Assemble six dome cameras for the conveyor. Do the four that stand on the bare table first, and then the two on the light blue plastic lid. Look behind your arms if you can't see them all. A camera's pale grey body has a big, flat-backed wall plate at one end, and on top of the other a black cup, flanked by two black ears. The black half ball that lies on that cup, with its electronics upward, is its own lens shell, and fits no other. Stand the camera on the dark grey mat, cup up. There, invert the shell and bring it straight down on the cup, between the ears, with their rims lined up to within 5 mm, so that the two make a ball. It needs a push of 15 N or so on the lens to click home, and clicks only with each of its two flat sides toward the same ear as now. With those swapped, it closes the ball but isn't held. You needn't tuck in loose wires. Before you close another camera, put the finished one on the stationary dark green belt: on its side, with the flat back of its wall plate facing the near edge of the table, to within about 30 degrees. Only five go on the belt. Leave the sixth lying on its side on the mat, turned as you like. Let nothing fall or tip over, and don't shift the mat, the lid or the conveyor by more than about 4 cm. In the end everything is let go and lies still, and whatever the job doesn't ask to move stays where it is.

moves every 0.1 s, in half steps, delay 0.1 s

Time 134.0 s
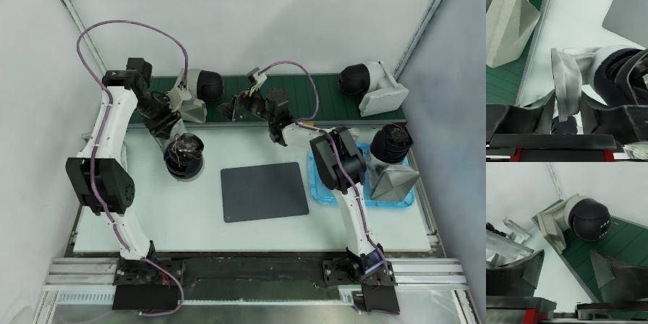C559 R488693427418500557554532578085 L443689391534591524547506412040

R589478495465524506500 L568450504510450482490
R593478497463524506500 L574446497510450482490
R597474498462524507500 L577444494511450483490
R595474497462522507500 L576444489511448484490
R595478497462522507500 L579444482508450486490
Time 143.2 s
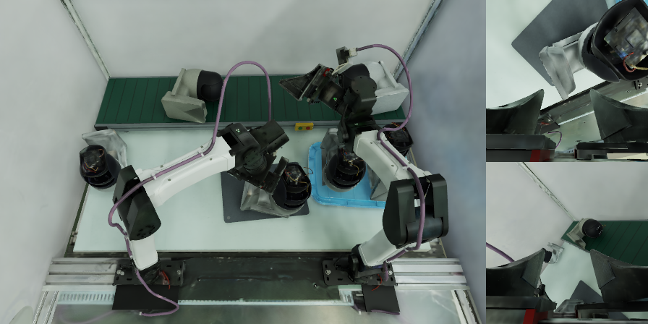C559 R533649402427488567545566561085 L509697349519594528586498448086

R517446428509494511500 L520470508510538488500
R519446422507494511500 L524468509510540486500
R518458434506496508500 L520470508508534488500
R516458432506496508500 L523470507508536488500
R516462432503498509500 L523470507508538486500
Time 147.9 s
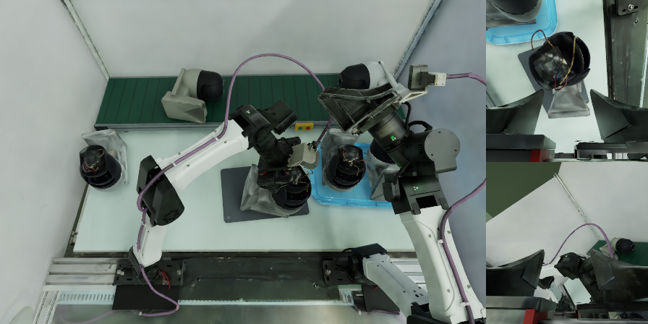C559 R542606352435459564535559573085 L526694350548586486479496402086

L506490500510486488500
L506486500509488490500
L506484502509490492500
L504484501508492494500
L502486499507494496500
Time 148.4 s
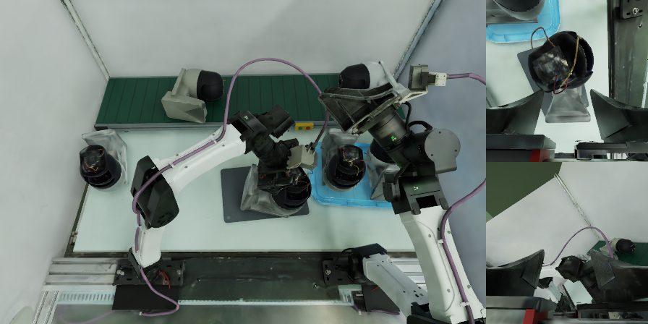C559 R542606352435459564534559573085 L526696351551585488483497402086

L503490497507494498500
L506494495506496500500
L509500497
L512504495504500501500
L514508494
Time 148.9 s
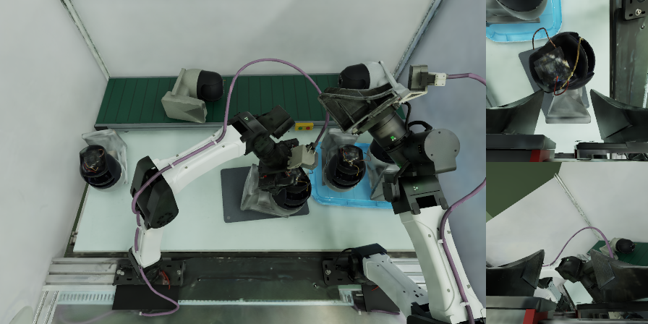C559 R542606352435459564535559573085 L527697351552585490484498401086

L514510494
L514510494
L514510494
L512510493
L512510493
L512510493
L512510493
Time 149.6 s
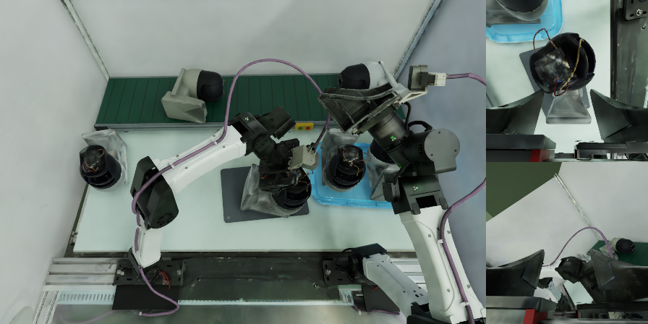C559 R542606352435459564534559573085 L527697351552585491484499401086

L511510493
L508510494
L504510493
L500510494495500503500
L498510493494500505500
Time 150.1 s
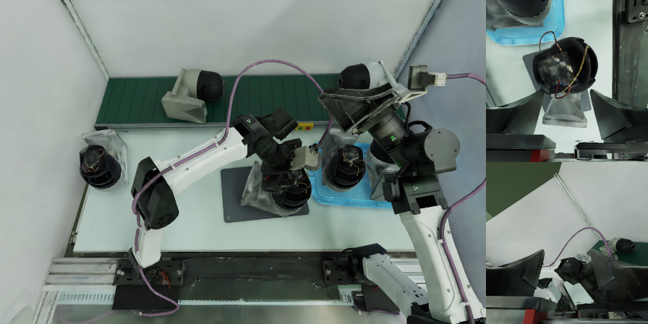C559 R542606352435459564534559573085 L529696351553585493484502401086

L496510493494500505500
L496510493494502505500
L496506493495502503500
L496504493
L496500493
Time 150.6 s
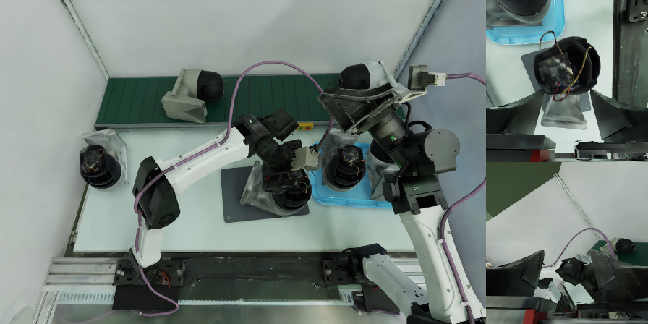C559 R542606352435459564534559573085 L529698351552585492485501401086

L496498493
L496498493
L498498493
L498498493
L499498496
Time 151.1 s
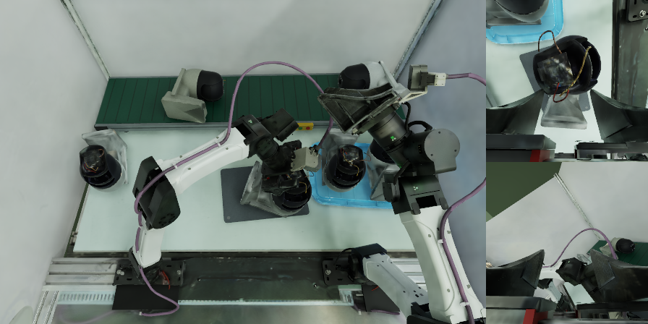C559 R542606352435459564534559573085 L529698351551586491484499401086

hold
L502496501
L501496502
L503496503
L503496503
L496486505
L490478505
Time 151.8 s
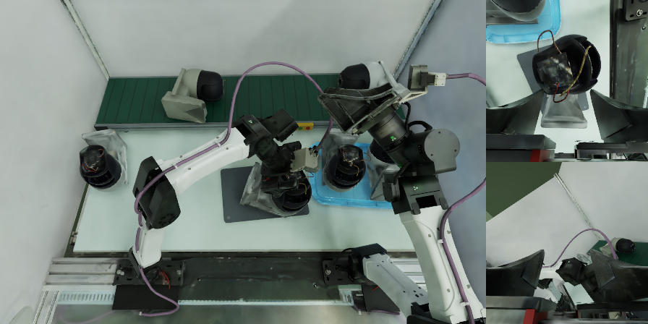C559 R542606352435459564534559573085 L528698350551586490484498401086

L486468506
L482462511
L476456518506496500500
L474454524509494498500
L468462530508478502490
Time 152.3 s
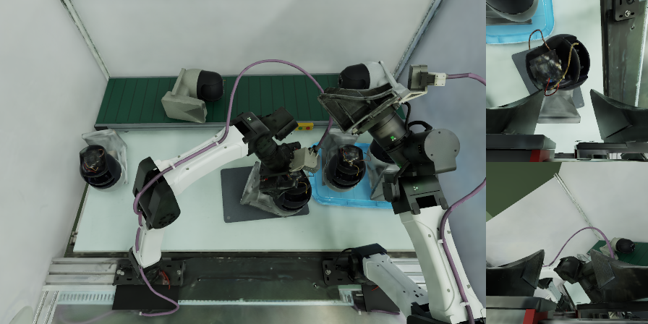C559 R542606352435459564534559573085 L527695347550586485482494402086

L466468531505464506490
L463472533504450507492
L461472539503440509500
L458472542505434512500
L454472543507432512500
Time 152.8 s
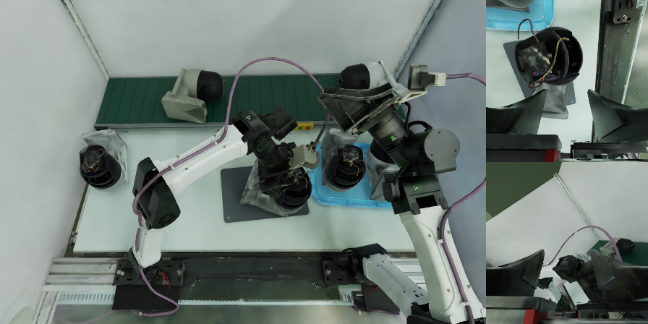C559 R542606352435459564534559573085 L525695346547587487497486401077

L450472541506430514500
L448472543506428514500
L448474543506428514500
L448476543506428514500
L448476543508428515500
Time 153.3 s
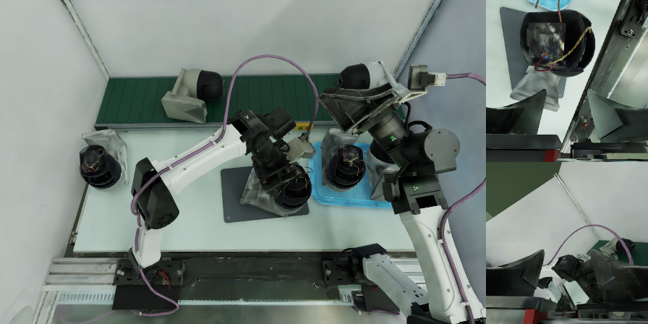C559 R542606352435459564534559573085 L521695346540591494529481406077

L448476543508428515500
L448474543508428515500
L448474543508428515500
L448474543508428515500
L444474542507428517500
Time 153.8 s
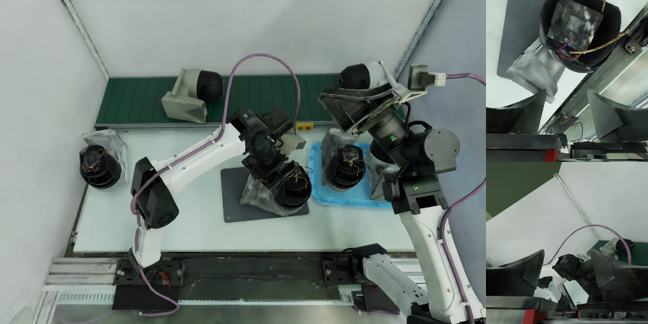C559 R542606352435459564534559573085 L517696347532595500559480422077

L444476542507430519500
L448476543509434517500
L458476544512444514500
L460484544512446514500
L460488544510446516500
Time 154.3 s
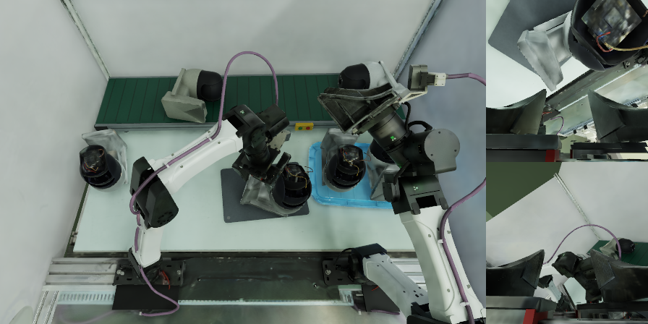C559 R542606352435459564534559573085 L511694346522597503582483445077

L461490547511452514500
L467490547513462512500
L472492544516474509500
L477494543517480507500
L479494544519484508500
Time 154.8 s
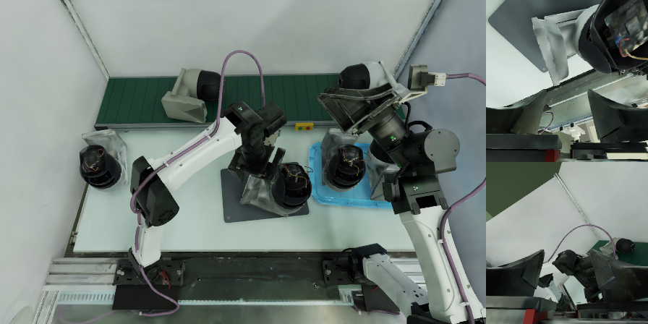C559 R542606352435459564534559573085 L509694347517598503590485460077

L479492544519486508500
L480492540517488505500
L484492533515492505500
L489496522511496503500
L497496511508500500500
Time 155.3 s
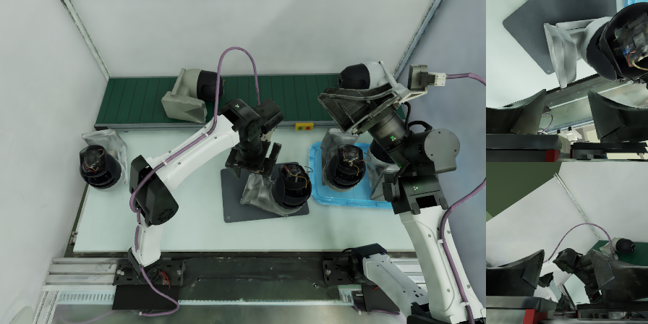C559 R542606352435459564534559573085 L506693351514599509593490465077

L501494504
L504494501
L502494499
L503494497
L501494496
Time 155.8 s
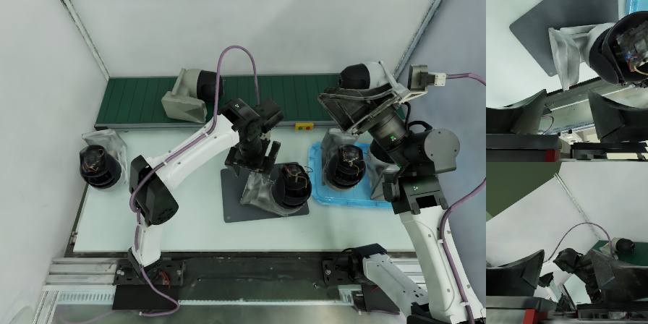C559 R542606352435459564534559573085 L506694353513598511593492465077

L499496496
L499496496
L499496496
L499500496
L499504496
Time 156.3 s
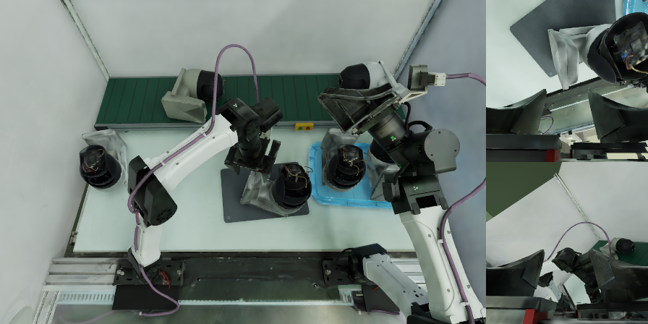C559 R542606352435459564534559573085 L506692353515598513593491465077

L499506498
L499504498
hold
hold
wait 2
R499530498493504489460
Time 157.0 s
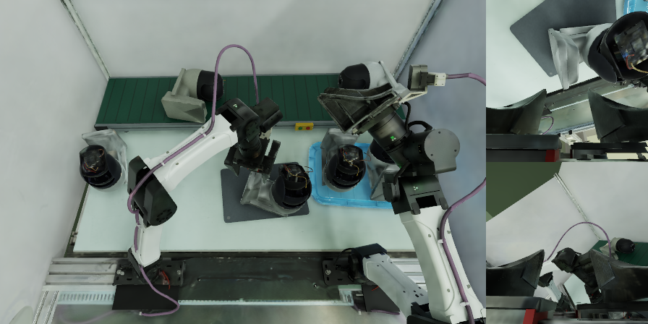C559 R542606352435459564534559573085 L506693352514598512593491465077

R498562493484506478460
R498568493482508476460
R498582491480510471460
R498594493477512466460
R500588500478514470471
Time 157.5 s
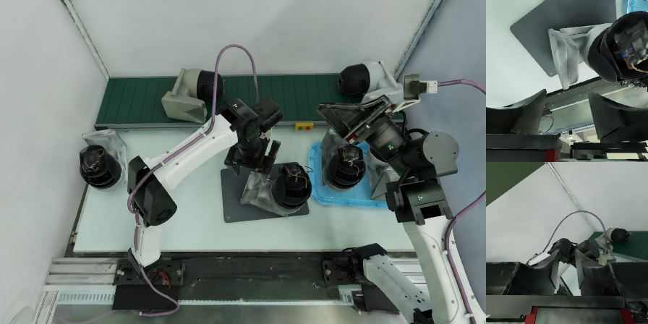C559 R541614349432470567541561568017 L506693353514598512593491465077

R503598503475516465494
R507602504475518463500
R509588505478518468500
R510592503477518466500
R510596501477520464500
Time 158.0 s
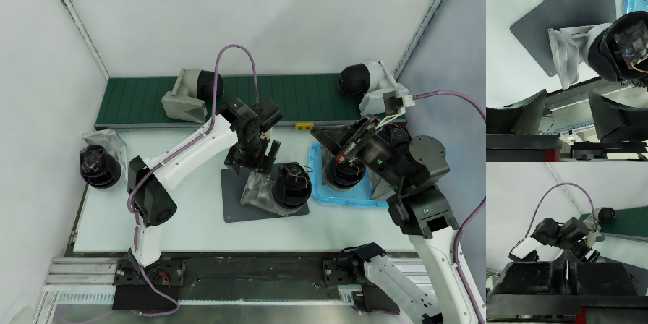C559 R539629347431492572554562558000 L506693352514598512593491465077

R512582502483518468500
R513588500481518465500
R518592501480520463500
R516580501483518468500
R515586498481518465500
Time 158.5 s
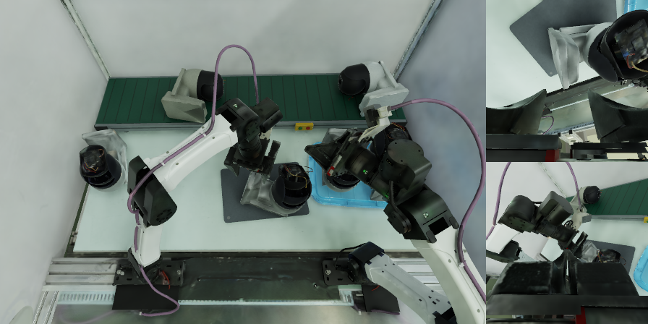C559 R538644345435515575567558546000 L506693352514598512593491465077

R518592501480520463500
R516580503483518466500
R515588505479520465500
R517594505478520462500
R515580505483518468500
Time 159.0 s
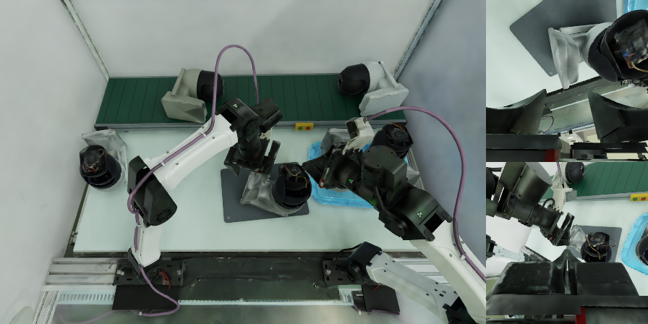C559 R538658342444535575579550536000 L506693352514598512593491465077

R516586501481518467500
R518586501479522466500
R515572500483520472500
R515578500480520469500
R517576499481520471500
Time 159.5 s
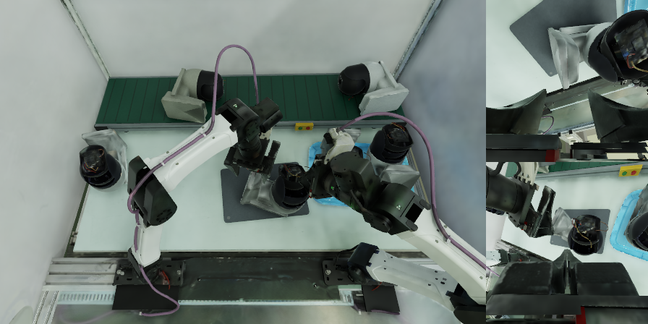C559 R538673341456555571589537526000 L506693352514598512593491465077

R517570499483518472500
R516550501489516480500
R516542501491514483500
R514536502494514486500
R515532500494512486500
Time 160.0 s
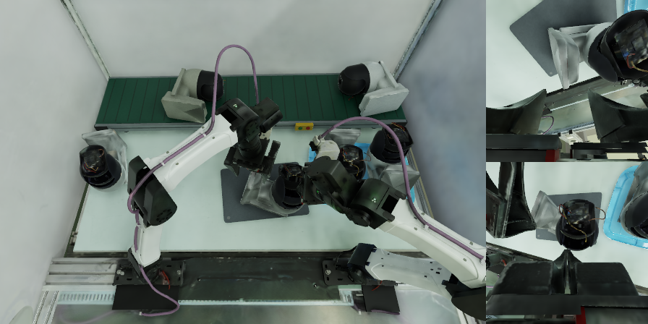C559 R538685340469568567595526518000 L506693352514598512593491465077

R512532502494512486500
R514528502494512486500
R514524502496510486500
R514524502497510489500
R512522502497510489500
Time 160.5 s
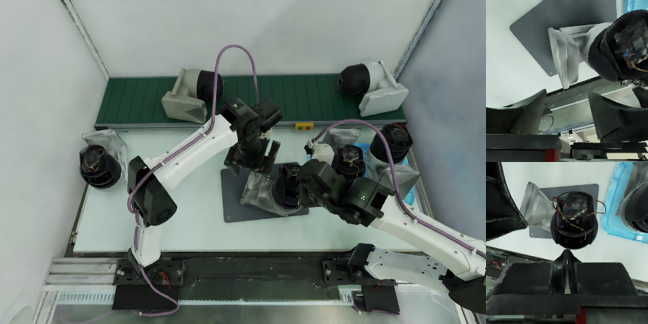C559 R538690339475573564597521514000 L506693352514598512593491465077

R512522502497510489500
R511516503499508489500
R513508504500508492500
R515504507502506494500
R515502507502506494500
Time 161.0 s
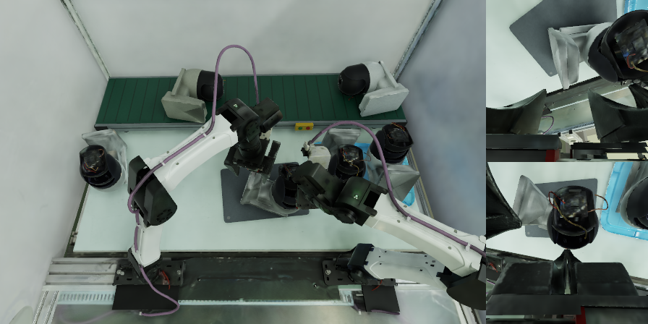C559 R538692338478575562597519512000 L506693352514598512593491465077

R513502506504506495500
R513502506504506495500
R513502506502506494500
R510502503
R506502502
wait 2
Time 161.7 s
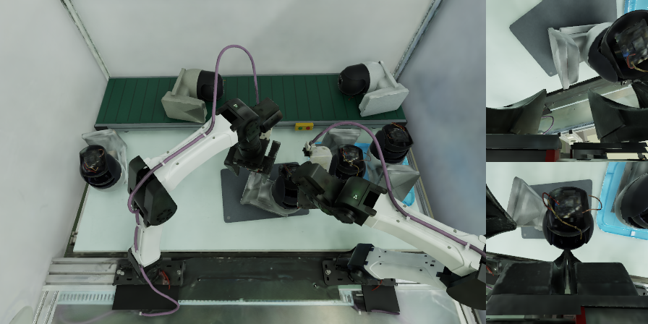C559 R539693339481575564598516510000 L506693352514598512593491465077

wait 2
R499504502
R499510504
R499512504
R496516505
R494514507
R491512508
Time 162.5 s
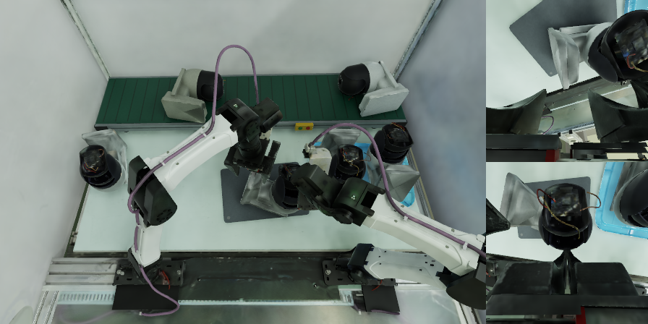C559 R540695339483576563599514509000 L506693352514598512593491465077

R492512506
R491512503503498505500
R491510503503498505500
R491514502503498505500
R492518500
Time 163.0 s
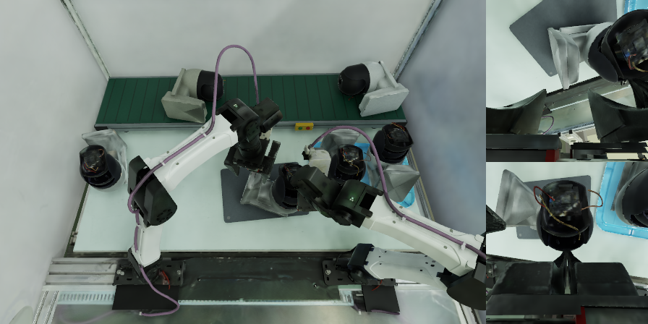C559 R540697339483576563598515509000 L506693352514598512593491465077

R490518499
R500500500500500500500
R500500500
hold
hold
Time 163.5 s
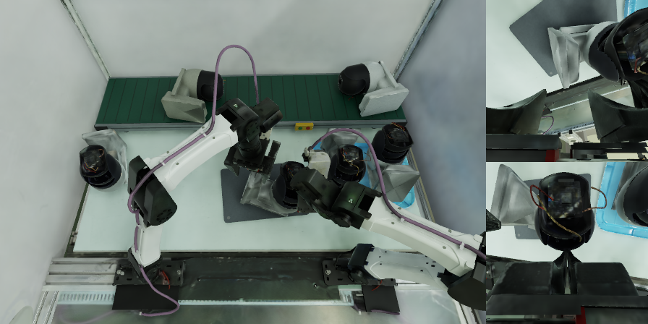C559 R540699338483576563599515509000 L506693352514598512593491465077

R501486498 L512512510499498502492
R500474494 L521522519499496502492
R511450493 L524542524499494502483
R518426495 L520556525499494502488
R528406498 L514566523502494501492
R541404496 L508576521
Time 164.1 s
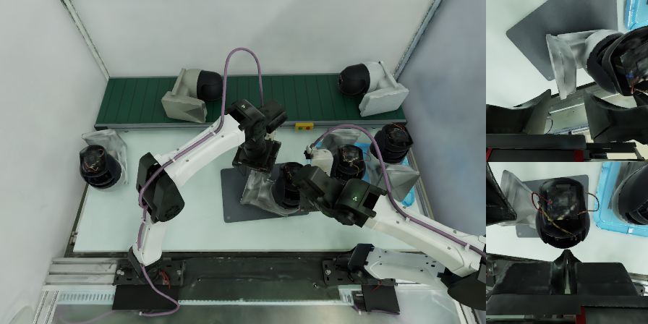C559 R541693338484576563599514508000 L509698355513599511593492465059

R535430494 L505562518
R537432488498492499500 L506538516503496497500
R536432484496490499500 L507514519506496495500
R527442487496490501500 L502506513505496497500
R512458487498490501500 L498506508
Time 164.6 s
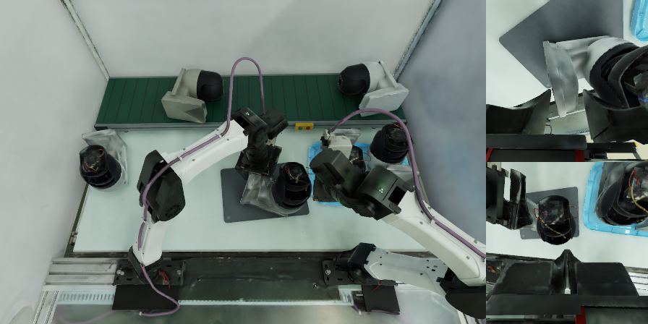C559 R549680339486575565599514505000 L510706356513599511593492465058

R501486484496488501500 L496506507
R498494485496488501500 L494506505
R495490490499490504500 L494502505
R492488493499490504500 L497502503
R492488493501492504500
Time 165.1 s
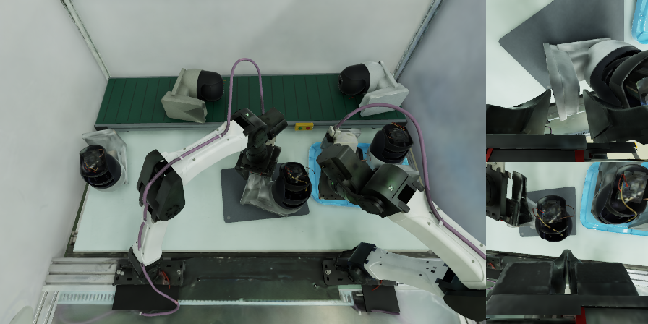C559 R551678338486576563599513507000 L510707357513599511594492466058

R495488496501496504500 L499496502501498498460
R496490499 L500496500501498498460
R499494502 L498496499501498498460
L505496497501500496460
L505496497501500496460
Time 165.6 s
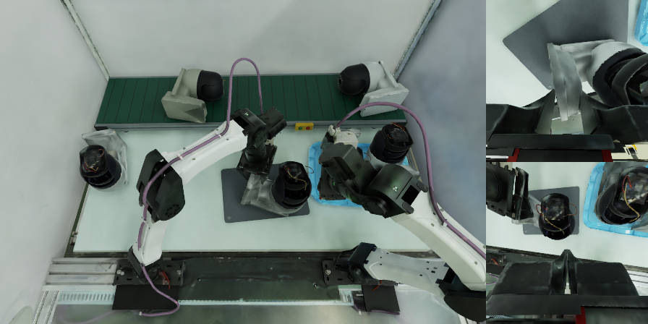C559 R550676337482576563598515510000 L509707357512599512594493467042

L505496497501500498460
R494494500505486497540 L505496497
R487484500510470495540 L505496497
R481476501514458494540 L504496499
R474468503516450494540 L504496499
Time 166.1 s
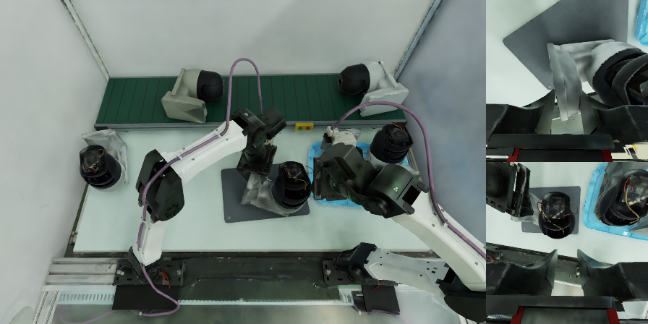C559 R549676336480576562598513516038 L509707357512599512594493467042

R470464503518446495540 L504476501
R467464505520444496532 L504458501
R465464504521444494510 L504438501
R465464504520442496505 L506426502501502496490
R465460504520442496500 L496430505502516494490
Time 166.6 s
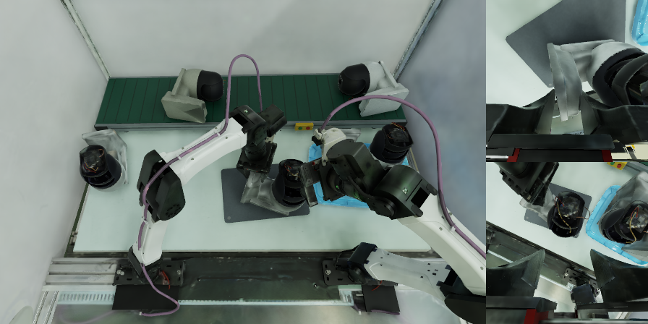C559 R546671336465573559589505546085 L510703358512598513594493468042

R465462504520442496500 L486440506502528494490
R463464504520442496500 L477462506502546494490
R461466503521440494500 L474472509505556491490
R461468503518440495500 L480476513505564489490
R460466502518440495500 L484474510505568489490
